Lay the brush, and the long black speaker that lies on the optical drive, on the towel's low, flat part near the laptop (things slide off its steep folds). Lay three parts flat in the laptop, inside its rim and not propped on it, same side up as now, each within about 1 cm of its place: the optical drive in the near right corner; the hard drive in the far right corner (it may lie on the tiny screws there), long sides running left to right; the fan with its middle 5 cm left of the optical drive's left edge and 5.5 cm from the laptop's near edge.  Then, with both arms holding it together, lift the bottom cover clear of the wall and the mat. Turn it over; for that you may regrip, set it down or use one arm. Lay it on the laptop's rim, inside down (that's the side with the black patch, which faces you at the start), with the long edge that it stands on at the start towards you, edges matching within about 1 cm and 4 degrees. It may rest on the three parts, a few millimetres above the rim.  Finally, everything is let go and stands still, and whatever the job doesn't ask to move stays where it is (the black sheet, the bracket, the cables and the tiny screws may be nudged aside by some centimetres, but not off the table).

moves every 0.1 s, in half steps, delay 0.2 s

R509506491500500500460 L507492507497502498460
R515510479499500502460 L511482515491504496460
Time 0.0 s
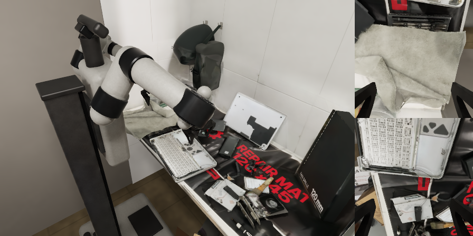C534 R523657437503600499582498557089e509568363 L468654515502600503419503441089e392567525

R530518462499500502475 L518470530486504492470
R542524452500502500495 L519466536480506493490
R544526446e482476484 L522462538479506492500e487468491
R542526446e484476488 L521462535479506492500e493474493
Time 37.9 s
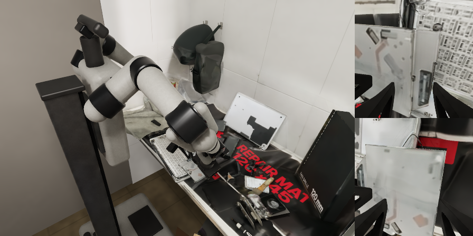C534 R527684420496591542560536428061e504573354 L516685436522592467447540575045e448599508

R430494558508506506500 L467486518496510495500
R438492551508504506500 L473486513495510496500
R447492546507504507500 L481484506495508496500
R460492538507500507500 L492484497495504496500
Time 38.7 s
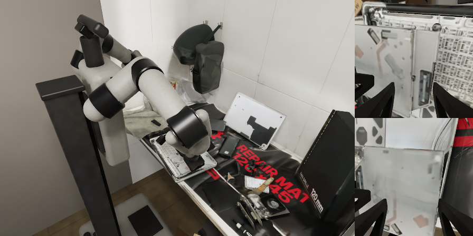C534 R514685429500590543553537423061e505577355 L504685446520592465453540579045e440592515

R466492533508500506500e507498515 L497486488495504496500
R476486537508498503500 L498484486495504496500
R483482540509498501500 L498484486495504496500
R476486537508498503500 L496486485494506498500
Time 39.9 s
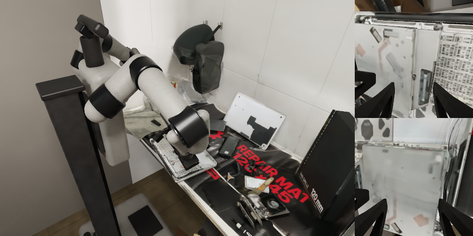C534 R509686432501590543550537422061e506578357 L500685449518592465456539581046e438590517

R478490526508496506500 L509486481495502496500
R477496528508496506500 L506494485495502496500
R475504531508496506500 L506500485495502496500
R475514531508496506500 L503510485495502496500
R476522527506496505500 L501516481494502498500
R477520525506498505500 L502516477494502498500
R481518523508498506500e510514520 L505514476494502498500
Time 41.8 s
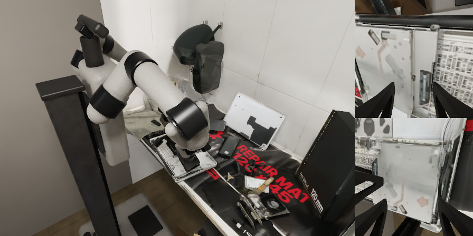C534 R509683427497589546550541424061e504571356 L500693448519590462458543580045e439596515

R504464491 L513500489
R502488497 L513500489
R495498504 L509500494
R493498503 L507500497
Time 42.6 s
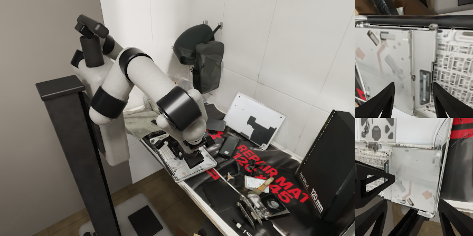C534 R512674425498589546551540424061e500563354 L501693445519591462459542581045e441597514

L500454520
L500476517
L498480513
L497478510
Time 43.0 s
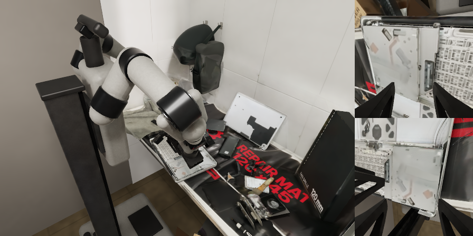C534 R512674425498589546551541424061e500563354 L501686446519590461459544580045e439592516

L500476510
L502480511
L500484510
L500486510
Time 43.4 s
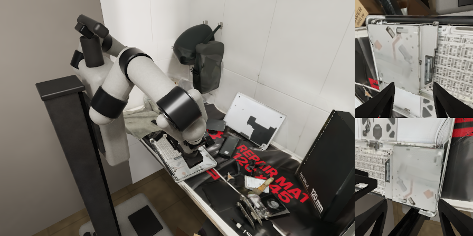C534 R512674425497589546551541424061e500563354 L500682447519590461459543580045e438589518

Re503492510 L499486509
Re503492510 L500486507
R517496507 L501486508
R513498507 L501490508
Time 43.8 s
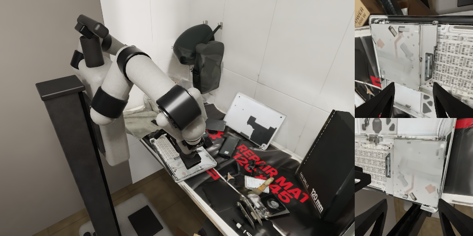C534 R509675424495589545550541424061e500563354 L500680448519590461459543580045e437587518

R496504495 L503494507
R496504495 L501496506
L501496506
L501498506
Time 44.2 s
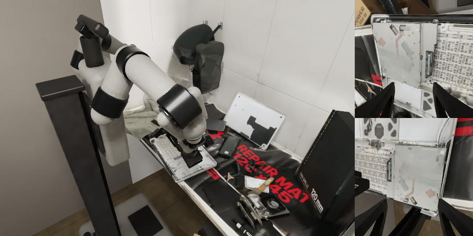C534 R511674425497589546550541424061e500563355 L500678448519590461458543580045e436587519

L501498506
hold
hold
hold
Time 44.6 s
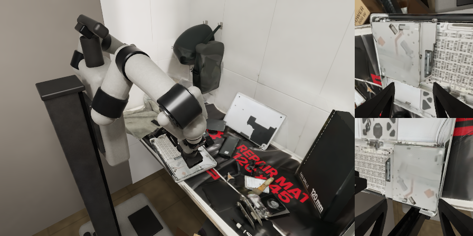C534 R511674425497589546551541424061e500563355 L500678448519590462458543580045e436586519

hold
R514500495500500497495 L509500511502494501537
R527500490498500496495 L518502523505490504537
R550502482496498492500 L532504541509482504523
R562502479494498488500 L544506555513474507505
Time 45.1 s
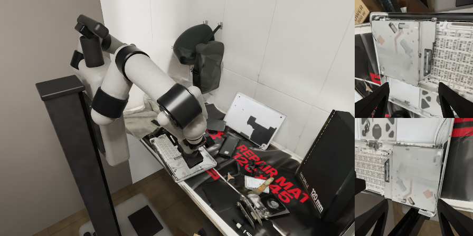C534 R513675424498589546550540424057e500562355 L501678449519591463456542580068e436586519

R571500477493498485500 L546506558511472508500
R564500477494496488500 L546506558511474508500
R564500477495496489500 L546506553511476508500
R566502477494498488500 L544508552510476507500
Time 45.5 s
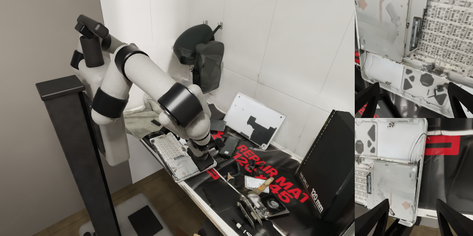C534 R525675420505591542553533422056e501562356 L508679461519595473441533574081e437586519

R566502477493498490500 L544508552510474507500
R565502478493496490500 L543508553510474510500
R564502477494496488500 L542508548509474511500
R564502477494498488500 L542510548507474510500
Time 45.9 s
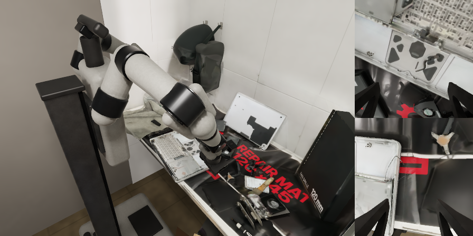C534 R539676415512591539556526421056e502563357 L518679473517597484427523564081e440586517

R564504477495498489500 L540510547505476511500
R564504477495498489500 L539512548505474514500
R560508475493498490500 L540512547506476512500
R561506477493498490500 L542512541505476511500
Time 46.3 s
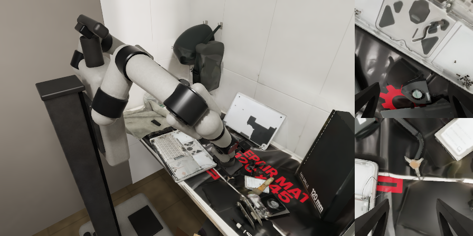C534 R554675410521591536559518421056e504564359 L526680485511599493415513550081e445588514

R562504479494498491500 L538514540505476511500
R559506476494498491500 L536516539505478514500
R559510473493498490500 L527532524503484510500
R555510478494498491500 L519542509502490504500
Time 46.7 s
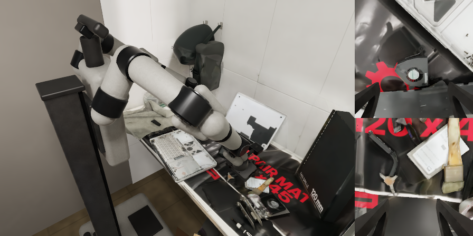C534 R568676405529590533561510421056e507566361 L535681496504600498406504534081e452591509

R533508489496498495500 L505536496
R527510493498498496500 L500518493
R530512492499498494500 L504504495
R534512490497498493500 L504502498
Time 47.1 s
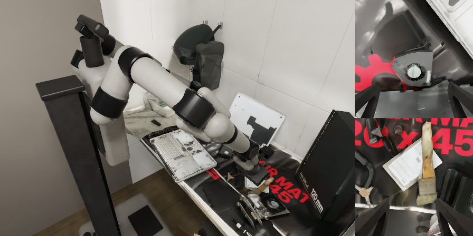C534 R578677401533589530561503421056e509569363 L537687499499600500404499528081e457594503

R520510492 L504502498
R508514499 L504502498
R504518501
R503520500498500499500
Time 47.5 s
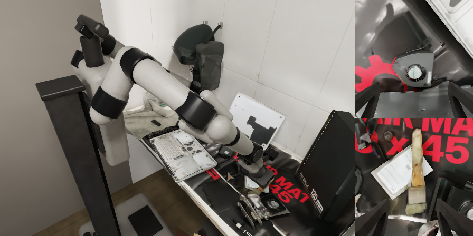C534 R583679399536589529562501422056e511572365 L538687499500600500404500528081e458594503

R502516501
R503512500
R505512496
R505512496
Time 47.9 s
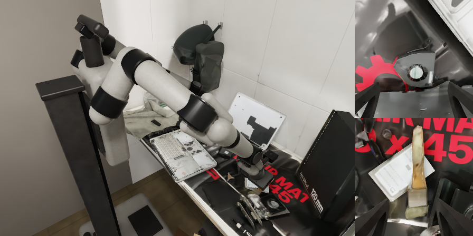C534 R583682399536589529562501422056e511574366 L538687499500600500404500528081e458594503

R504514498
R502508501
R500504500
hold
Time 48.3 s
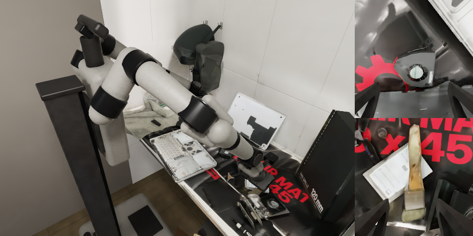C534 R584684399536589529562500422056e512576367 L538687499500600500404500528081e458594503

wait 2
R501514498500500497495 L500514500
R501526498501500498495 L502526501
R500536497 L498534499
R498534499 L501530496
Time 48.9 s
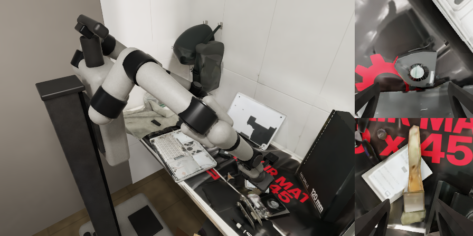C534 R585685399537588529562500422052e512577367 L538689500501600500404501528081e458595502

R500526503 L502524494
R498520503 L502518494
R499516502 L499514494
R500514503 L500512497
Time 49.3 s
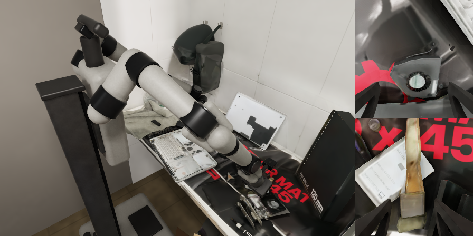C534 R585691398537588529562500422051e513582369 L538694500500600500404500528081e461598498

R500514500 L500512497
R499512502 L500512497
R499512502 L501512496
R498514499 L501510496
